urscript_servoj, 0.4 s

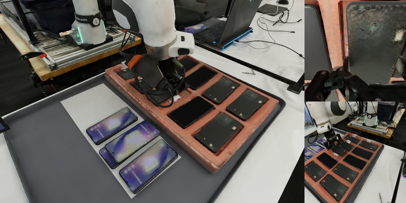R joints -54 39 43 -117 -15 144 -87, 582 -72 68, 3 28 -96, -99 14 1, 75. Camera 858 -480 466, -47 54 -69, 74 67 2
servoj([-0.9440, 0.6770, 0.7436, -2.0450, -0.2540, 2.5068, -1.5159])
rq_move(37)

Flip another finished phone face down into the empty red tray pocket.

servoj([-0.9423, 0.6977, 0.7458, -2.0124, -0.2389, 2.4936, -1.5525])
rq_move(126)
